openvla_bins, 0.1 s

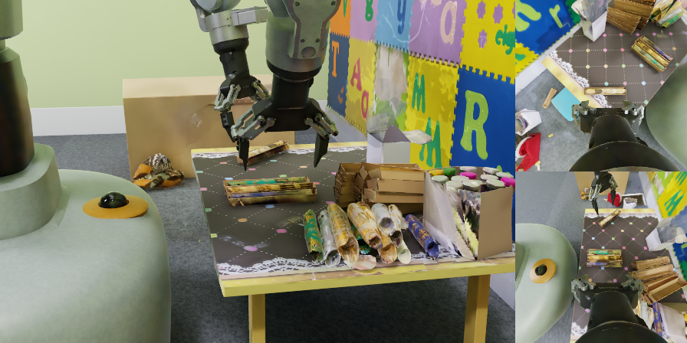R 32 -5 866, -7 73 68, 98 -5 17, 101. L -14 -68 1182, 20 97 14, -61 24 -75, 101. Camera 332, 0 -95 -30

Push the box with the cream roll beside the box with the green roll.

127 126 126 133 126 129 255 128 128 128 128 128 128 254
